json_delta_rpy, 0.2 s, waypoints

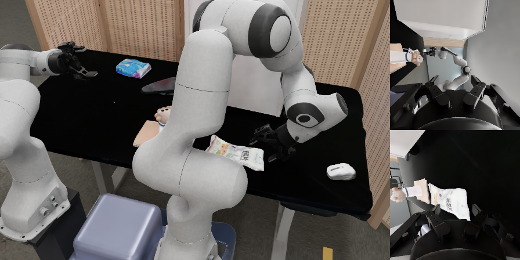R 431 -338 50, -4 62 -78, 4 -78 -62, 85. L 372 272 299, 1 -97 24, 0 24 97, 85. Camera -483 -463 936, 69 28 -66, 38 -93 0

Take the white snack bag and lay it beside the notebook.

{"right": {"position": {"x": 1.2, "y": -29.4, "z": 60.2}, "rotation": {"roll": -0.4, "pitch": 0.1, "yaw": 0.5}}}
